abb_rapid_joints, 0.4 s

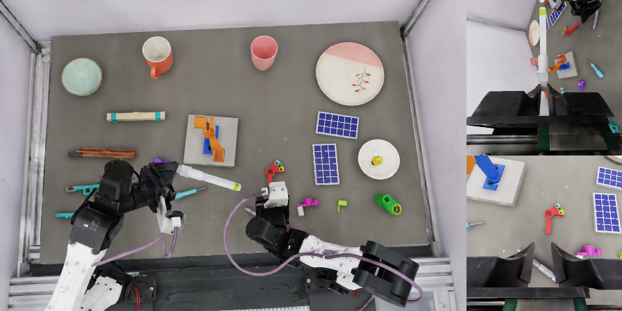R joints 62 76 24 3 48 41, 222 -120 46, 85 4 -52, 5 -100 -1, 36. L joints -26 62 75 -51 34 94, 258 115 321, 35 -78 -53, -52 31 -80, 13. Camera -14 -11 1441, 26 -1 -97, -5 -100 0
T_ROB_R: MoveAbsJ [62.3,75.9,23.5,3.4,48.4,40.5], vmax, fine, tool0;
T_ROB_R: g_MoveTo 35.8;
T_ROB_L: MoveAbsJ [-25.6,62.3,74.9,-51.0,33.8,94.1], vmax, fine, tool0;
T_ROB_L: g_MoveTo 12.6;

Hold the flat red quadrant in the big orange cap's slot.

T_ROB_R: MoveAbsJ [62.3,75.9,21.7,5.2,51.2,40.7], vmax, fine, tool0;
T_ROB_R: g_MoveTo 36.7;
T_ROB_L: g_MoveTo 0.0;
